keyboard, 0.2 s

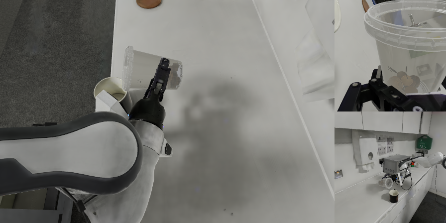R -18 399 315, 19 10 98, 31 -95 3, 81. Camera 546, 0 89 45, 100 0 0

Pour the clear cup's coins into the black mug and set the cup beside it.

> a5 r3 s1 l6 x40
